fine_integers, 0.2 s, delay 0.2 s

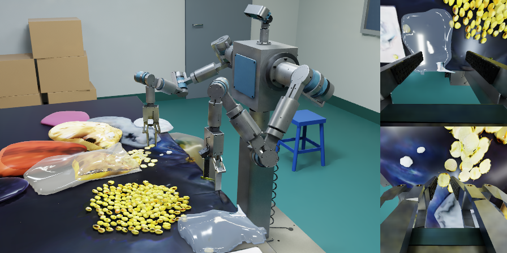R 454 -334 40, 0 0 -100, 94 -34 0, 32. L 417 403 160, 2 -1 -100, 3 -100 1, 93. Camera 940 1617 870, -32 -88 -34, -94 34 0
45409,-33384,4009,25725,18003,37,3227,41739,40269,16000,31297,403,348,9317

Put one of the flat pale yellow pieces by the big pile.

45774,-33513,4958,25822,17888,96,2733,41548,40597,15890,31302,405,332,9317
